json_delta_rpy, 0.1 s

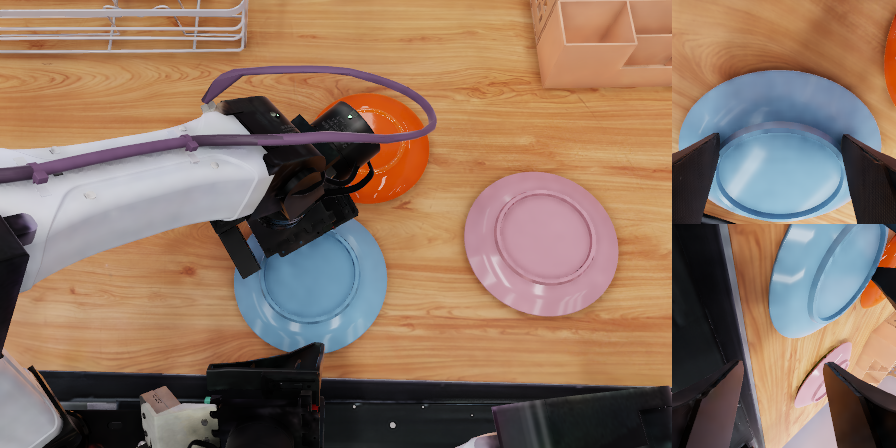R 61 51 56, 66 -2 -75, 75 0 66, 61. L 222 77 31, 27 16 -95, 51 -86 0, 84. Camera -8 14 698, 35 2 -94, 1 -100 -1

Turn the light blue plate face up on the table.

{"right": {"grip": 0.71}, "left": {"position": {"x": -0.6, "y": -1.1, "z": 0.0}, "rotation": {"roll": 0.0, "pitch": 0.0, "yaw": -0.4}}}
